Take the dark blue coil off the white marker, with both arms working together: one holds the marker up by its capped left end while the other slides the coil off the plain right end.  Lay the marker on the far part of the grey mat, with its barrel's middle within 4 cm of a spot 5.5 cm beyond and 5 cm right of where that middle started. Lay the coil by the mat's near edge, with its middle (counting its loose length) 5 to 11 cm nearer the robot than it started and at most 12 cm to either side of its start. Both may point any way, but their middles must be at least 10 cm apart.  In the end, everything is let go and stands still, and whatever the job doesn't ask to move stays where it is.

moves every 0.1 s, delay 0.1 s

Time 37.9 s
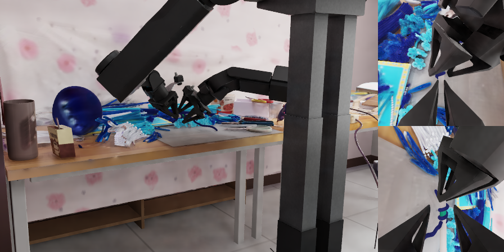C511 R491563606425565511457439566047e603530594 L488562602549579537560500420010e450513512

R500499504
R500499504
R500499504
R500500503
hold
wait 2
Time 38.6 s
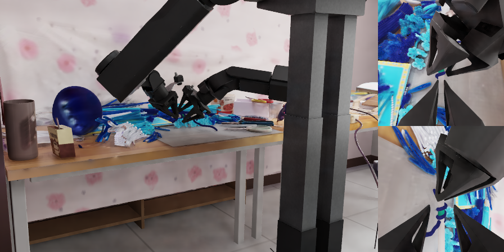C511 R491562607425565512457438566047e603530595 L488561602549579537560500420010e450513512

hold
R503501502500499500495
R505501503500498500495
R506502505500499499495
R505503504500500499495
R506503504500501499495
R506503503500501499495
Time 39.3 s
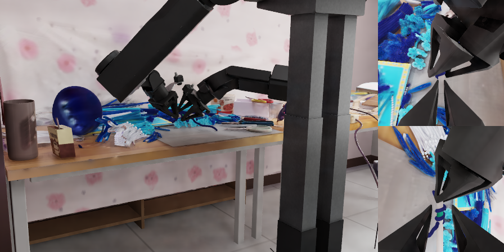C511 R490562606424564509456438565037e602529595 L488561602549579537560500420010e450513512

R505503503500500499495
R505503503500500499495
R505503503500501499495
R504502503500501500495
R502501501500500500495
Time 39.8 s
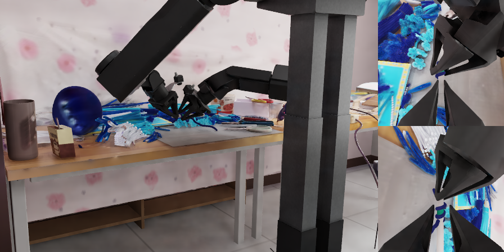C511 R491562607424564510456438565029e603529595 L488561602549579537560500420010e450513512

R502501499500500500495
R501501499500500500495
R500501499500500500495
R500500500500500500495
R500499499500500500495
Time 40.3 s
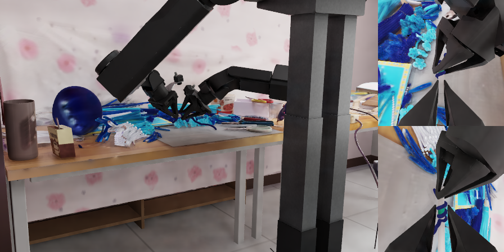C511 R491562607424565510456438565022e603529596 L488561603549579537560500420010e450513513

R500500500500500500495
R500500500500500500508
hold
R502500501
R504500503499500499500
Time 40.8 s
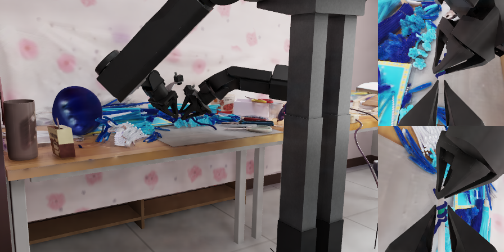C511 R491562607424565510456438565022e603529596 L488561603549579537560500420010e450513513

R505500504498500498500
R505499504497500499500
R503499503
R503501503
R501501502
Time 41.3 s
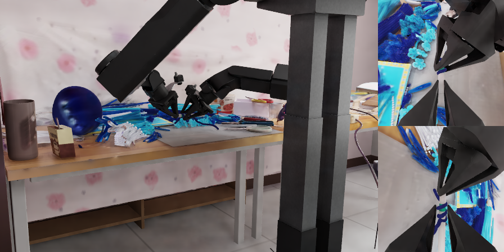C511 R493563608426566508454440566022e604528596 L488561603549579537560500420010e450513513

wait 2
R503500503498500498500
R505501505497500497500
R509501509495500495500
R511502510493500495500
R509502511495501496500
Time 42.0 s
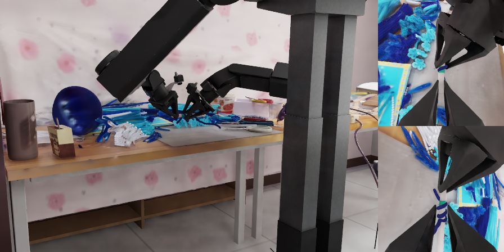C511 R495563608428570503451447569022e604527598 L488561603549579537560500420010e450513513

R509502509496501496500
R506500506496500497500
R506500508497500497500
R507501508496501497500
R505500506498501498500
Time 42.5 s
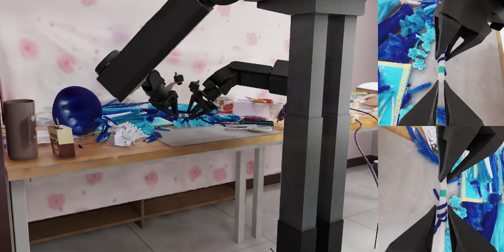C511 R499563611433574496447456572022e605525600 L488561603549579537560500420010e450513513

R504500507498501498500
R505500506497500497500
R503499506
R501500505
R500500502
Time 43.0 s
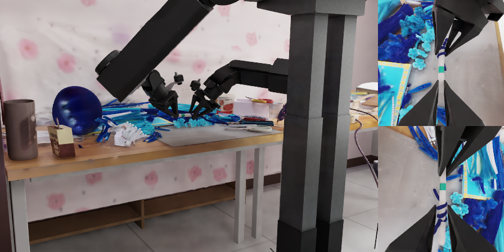C511 R501564613436576494446461574022e604523602 L488561603549579537560500420010e450513513

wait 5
R502499503499500499500
R504499504497500498500
R510499509494500496500
R516500514491500493500
R522502520489501491500
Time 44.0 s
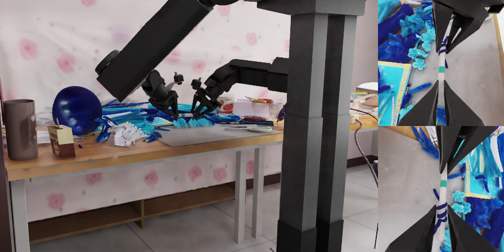C511 R504563614441579485442471576022e604521604 L488561603549579537560500420010e450513513

R524503522488501490500
R523505521489501490500
R519504519491501491500
R516503514492501493500
R509503508495501496500e500484511
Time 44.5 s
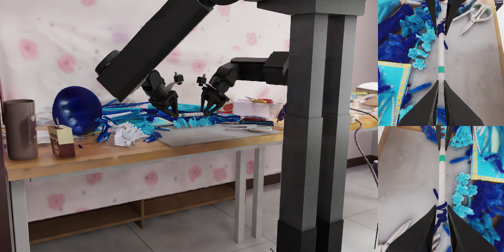C511 R513563623452583470439493579022e602513610 L488561603549579537560500420010e450513513

R508504506496501497500e500484511
R512504506497499495500
R510503506496499496500
R507503505496500496500
R506503504497500496500
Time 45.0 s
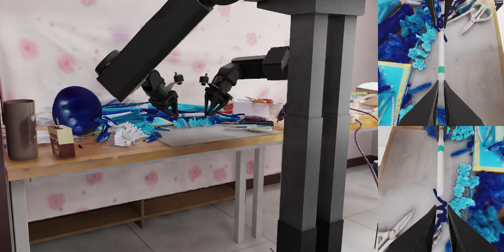C511 R517564626457583465440502580022e601507614 L488561603549579537560500420010e450513513

R505502502496499497500e495484509
R504501502496499497500e494481510
R506502505500499496500
R505503503
R503503499
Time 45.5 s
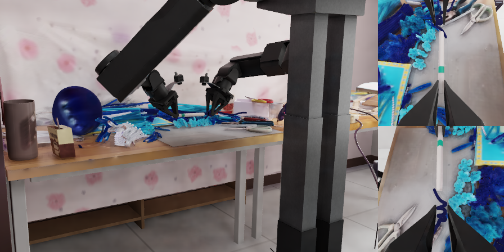C511 R519564627460583461439507579022e599502617 L488561603549579537560500420010e450513513

R501502498
R501502498
R501502498
R501502498
R501502498
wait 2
R503499492499501501500 L500500503500502500491
R506498484 L500500506500504500491
R508502470499501501500 L500500512500505500491
R505502460499501502500 L502498518501507500491
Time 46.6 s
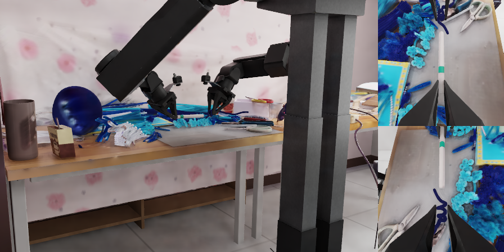C511 R520563625459583462442508581022e603504616 L487562602551579535558499419010e450512514

R502501461e521512491 L505498517501507500491
R495499461499498503500e513511492 L503501515500505500491
R490499462499500503500 L501503513500506500491
R490499463499500503500 L503503513500505500491
R492502461498500502500 L503501515501505500491
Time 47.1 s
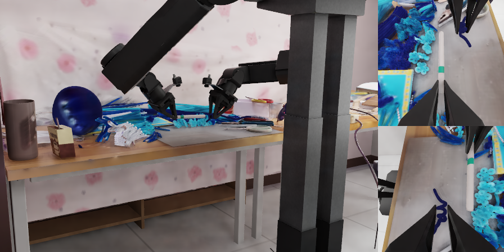C511 R520565607456581462444508583022e612511611 L487564608555578530549500413010e452507524

R490499465498501503500 L504502512501506500491
R489497467499500503500 L503501512500505499491
R491497474 L503499510500504500491
R492502481499499503500 L502504508
R492506485 L503509506500502501491
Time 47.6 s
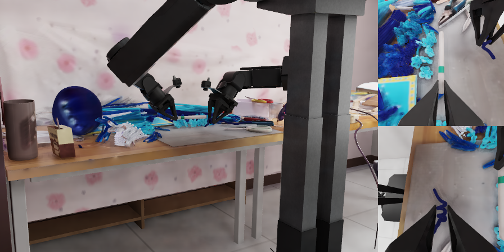C511 R518566597454580463446508584022e614517607 L487565612558577527542501409010e454503532

R493509485 L504511505e505490515
R490506485 L504507506500502501491e504489515
R490502489 L501501505500503501491
R491503491 L502501505
R493506493 L503504504
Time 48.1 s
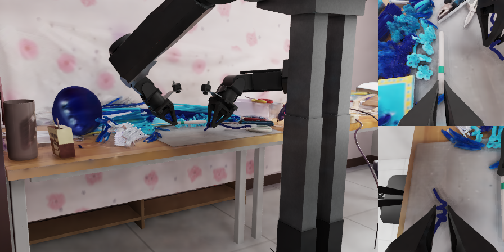C511 R518569594453580463447508584022e614519605 L487570612559577526541499409010e455501535

R493507492 L504506503
R494508493 L504506504
R494506493 L505503504
R494504493 L504500504
R493501493 L504498504
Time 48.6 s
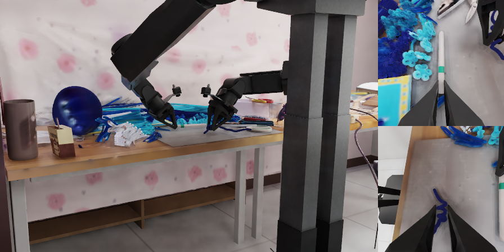C511 R518571594453580463447508584022e614519605 L487573612559577525541499409010e456501537

R493501493 L504498504
R493501493 L504498504
R495501494 L504498504
R498500497 L503497504
L501497503
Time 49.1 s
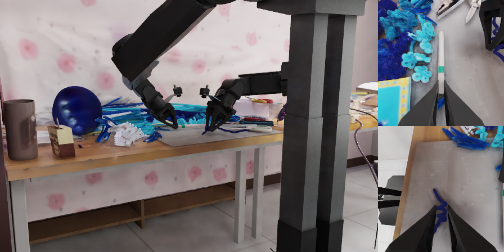C511 R516572592453580462446508584022e613520604 L488572613559577525540500408010e457501537

hold
hold
hold
R499499500500500500514 L500500500500500500514
R499499500500500500514 L500500499500500500512
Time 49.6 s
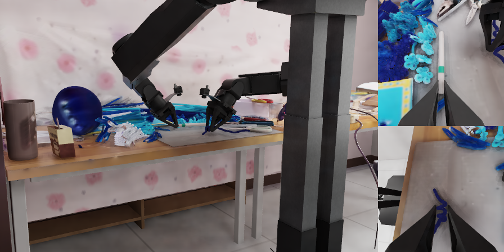C511 R516572592453579462446508584026e613520604 L488572613559577525540500408010e457500538

R499499500500500501510 L500500500500500501511
hold
hold
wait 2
R500495500 L500494499
R500489500 L499489499
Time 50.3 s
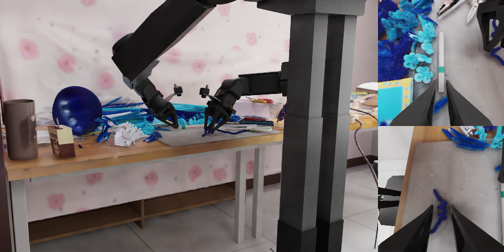C511 R516572592453580462446508584035e613520604 L488572613557578525539500408020e456500537

R502474501500500500505 L498475499501500498505
R504463505501500501505 L491467497501499499505
R510458511502500502518 L483462496501499500518
R517458520503501501516 L482461495501500500516
R516469518503501501514 L485469498502500501515
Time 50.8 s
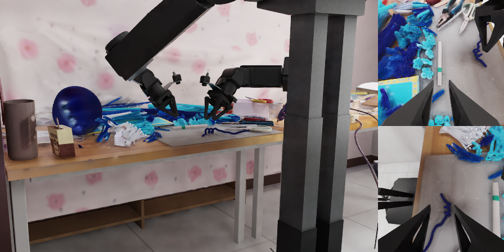C511 R518559591453579460446511583049e615518606 L486560611559577524539498408034e452499533

R511478512502500501507 L488478499502500501507e487483494
R507488507 L495489499e492488498
R505493508 L493498498
R504496508 L497500499
R504496507 L497501499
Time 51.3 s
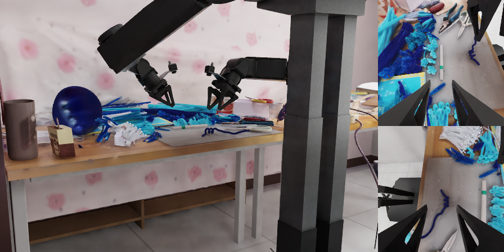C511 R520553593452578460446510583059e619514608 L483552611559577525539500408044e449495531

R504496507 L497501499
R503497505 L497501499
R501499502 L497501499
L497501499
L497501499
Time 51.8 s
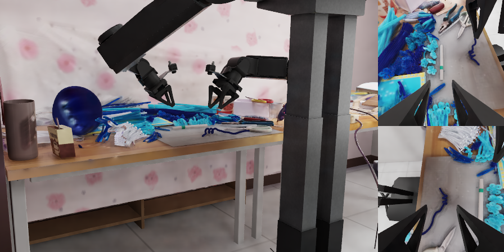C511 R521552595452579461446509584059e619513609 L483552611559577525539500408044e449495531

L498501499
hold
hold
hold
hold
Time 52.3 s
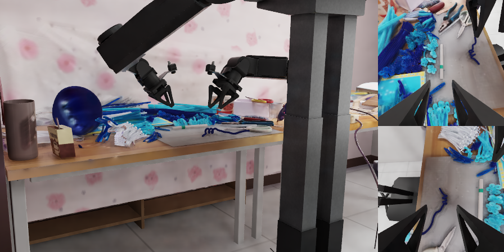C511 R521552595452579461446508584059e619513609 L483552611558577525540500408044e448495531

hold
hold
hold
hold
hold
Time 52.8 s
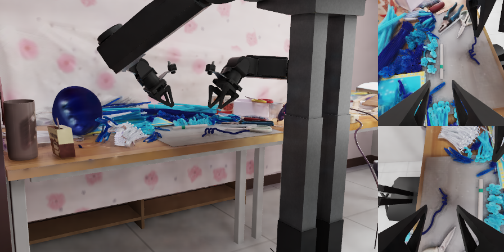C511 R521552595452579461446508584059e619513609 L483552611558577525540500408044e448495531

hold
hold
hold
hold
hold
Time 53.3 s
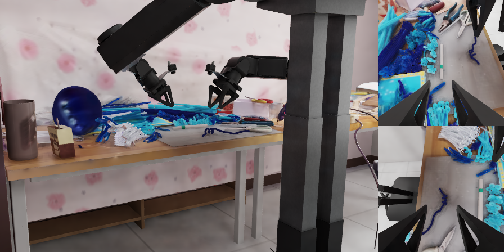C511 R521552595452579461446508584059e619513609 L483552611558577525540500408044e448494531

done
